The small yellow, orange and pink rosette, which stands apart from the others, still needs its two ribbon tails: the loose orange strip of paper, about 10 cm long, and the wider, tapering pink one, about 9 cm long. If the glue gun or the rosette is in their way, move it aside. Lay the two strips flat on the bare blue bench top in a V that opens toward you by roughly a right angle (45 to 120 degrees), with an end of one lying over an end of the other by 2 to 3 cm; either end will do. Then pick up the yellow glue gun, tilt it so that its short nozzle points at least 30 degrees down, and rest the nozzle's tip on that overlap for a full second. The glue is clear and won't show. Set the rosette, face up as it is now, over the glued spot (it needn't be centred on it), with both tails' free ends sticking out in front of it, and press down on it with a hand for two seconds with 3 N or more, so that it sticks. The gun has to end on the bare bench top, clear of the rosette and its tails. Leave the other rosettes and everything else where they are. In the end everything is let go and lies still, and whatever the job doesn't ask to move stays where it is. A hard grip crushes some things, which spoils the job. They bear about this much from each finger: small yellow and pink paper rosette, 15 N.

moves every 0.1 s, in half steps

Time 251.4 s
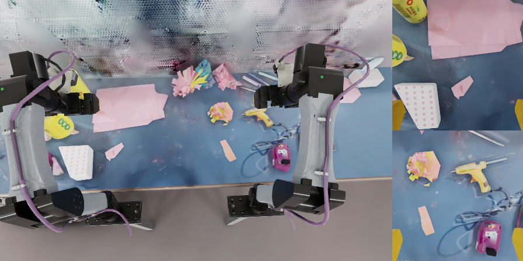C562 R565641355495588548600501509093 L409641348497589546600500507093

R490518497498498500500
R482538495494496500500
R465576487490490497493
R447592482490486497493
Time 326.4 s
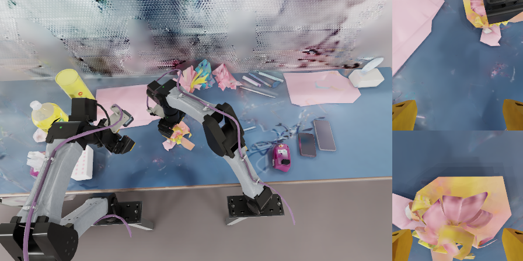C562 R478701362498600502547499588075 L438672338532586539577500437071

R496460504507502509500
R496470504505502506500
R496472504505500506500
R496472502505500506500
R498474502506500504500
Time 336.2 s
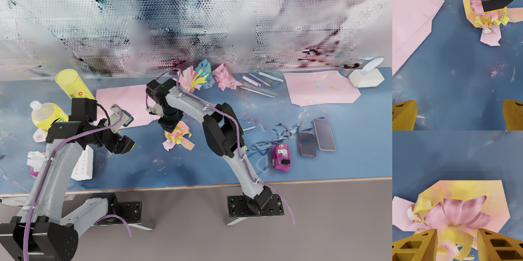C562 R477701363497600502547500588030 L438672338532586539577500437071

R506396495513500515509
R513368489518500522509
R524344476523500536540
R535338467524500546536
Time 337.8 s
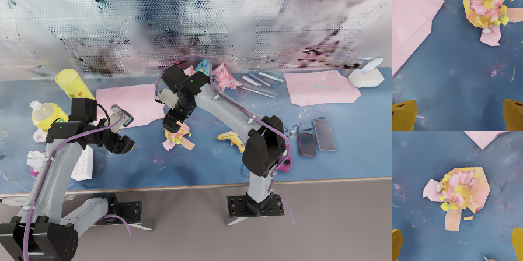C562 R484671356470594517547500588092 L438672338532586539577500437071

hold
R500504500
R500504500
R500504500
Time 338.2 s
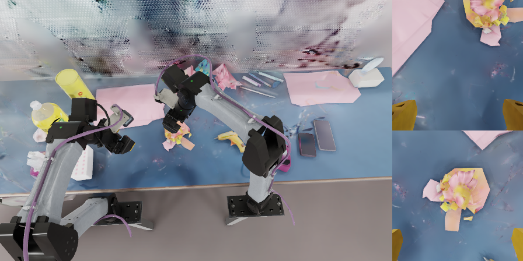C562 R484671356470594517547499588092 L438672338532586539577500437071

R500504500
R500504500
hold
hold
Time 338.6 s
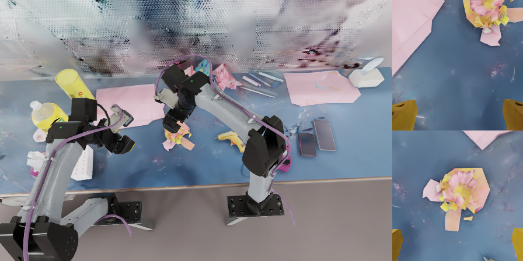C562 R484671356470594517547499588092 L438672338532586539577500437071

hold
hold
hold
hold
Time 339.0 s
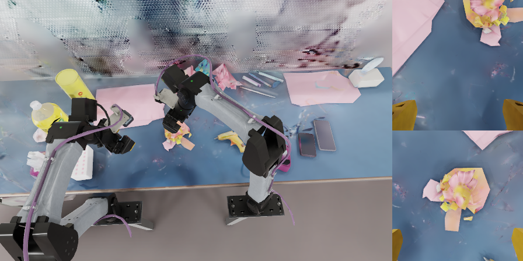C562 R484671356470594517547499588092 L438672338532586539577500437071

done
